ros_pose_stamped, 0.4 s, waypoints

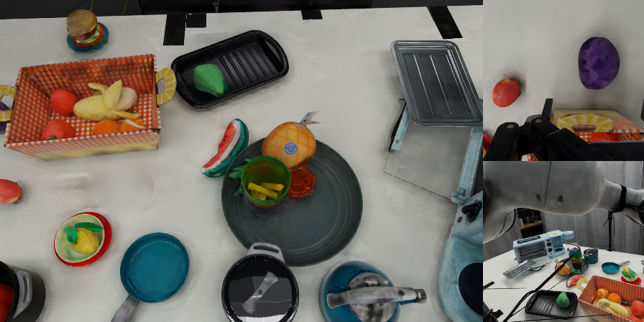R 577 -536 157, 3 3 -100, -100 -7 -4, 88. Camera 954 -43 617, -45 0 -89, 0 100 -1
pose: {position: {x: 0.5766, y: -0.5364, z: 0.1571}, orientation: {x: -0.732, y: 0.681, z: -0.001, w: 0.023}}
gripper: {position: 0.0880}

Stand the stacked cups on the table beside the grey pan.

pose: {position: {x: 0.6113, y: -0.3595, z: 0.1568}, orientation: {x: -0.613, y: 0.770, z: 0.075, w: 0.161}}
gripper: {position: 0.0876}
